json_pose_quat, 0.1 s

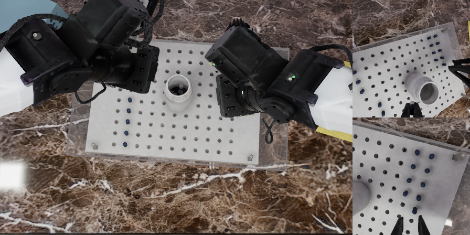R 272 -94 79, 32 18 -93, 19 -97 -13, 17. L 288 44 147, 27 -45 -85, -37 -86 34, 5. Camera 0 -4 875, 27 1 -96, 0 -100 -1
{"right": {"position": [0.272, -0.094, 0.079], "rotation": [0.079, -0.978, -0.084, -0.172], "gripper": 0.017}, "left": {"position": [0.288, 0.044, 0.147], "rotation": [0.209, 0.949, -0.157, 0.175], "gripper": 0.005}}

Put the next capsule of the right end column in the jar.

{"right": {"position": [0.271, -0.095, 0.073], "rotation": [0.064, -0.978, -0.078, -0.180], "gripper": 0.018}, "left": {"position": [0.274, 0.010, 0.152], "rotation": [0.263, 0.944, -0.155, 0.128], "gripper": 0.001}}
